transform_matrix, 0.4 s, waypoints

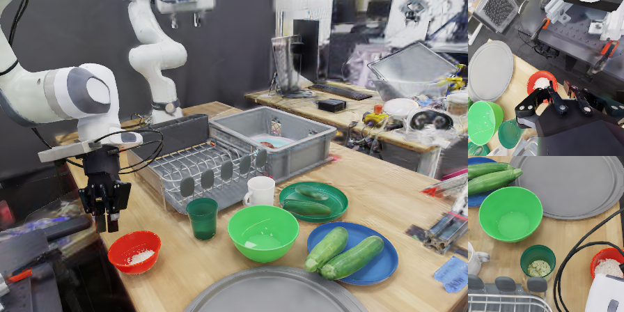R 302 69 96, -23 -45 -86, -54 80 -27, 30. Camera 238 -529 493, 51 75 -42, 81 -58 -5
matrix: -0.811 -0.535 -0.235 0.302 -0.397 0.799 -0.451 0.069 0.429 -0.273 -0.861 0.096; gripper: 0.030

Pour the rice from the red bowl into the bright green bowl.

matrix: -0.821 -0.527 -0.221 0.308 -0.389 0.799 -0.458 0.072 0.418 -0.290 -0.861 0.096
